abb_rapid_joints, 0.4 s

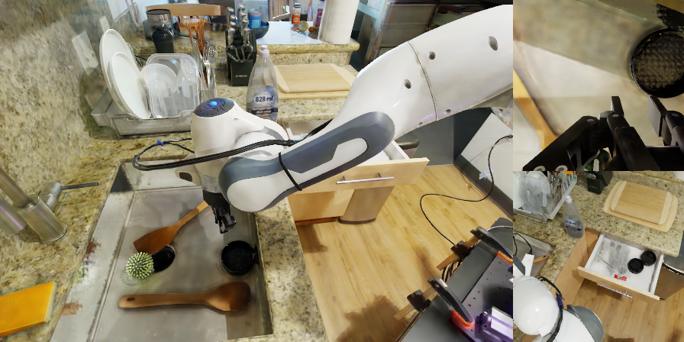R joints 27 58 13 -69 -13 128 -40, 619 452 -47, 2 3 -100, -99 16 -2, 31. Camera 263 614 504, 58 -44 -68, -59 -80 2
MoveAbsJ [27.4,57.8,12.8,-68.8,-12.7,127.7,-40.1], vmax, fine, tool0;
g_MoveTo 30.9;

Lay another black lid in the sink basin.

MoveAbsJ [20.3,37.8,13.7,-86.1,-9.9,123.1,-43.1], vmax, fine, tool0;
g_MoveTo 31.4;
